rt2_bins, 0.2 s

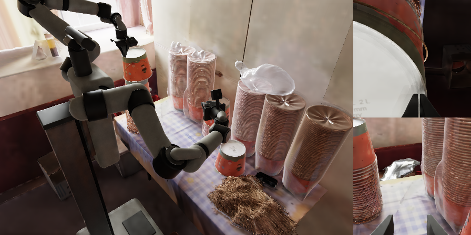R 449 -157 383, 25 96 -8, 97 -26 -2, 24. L 287 297 518, -1 -2 -100, -100 -9 1, 1. Camera -225 -815 991, 49 64 -59, 79 -61 0

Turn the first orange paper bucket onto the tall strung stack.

0 129 126 127 123 128 127 186 125 133 127 132 127 128 255
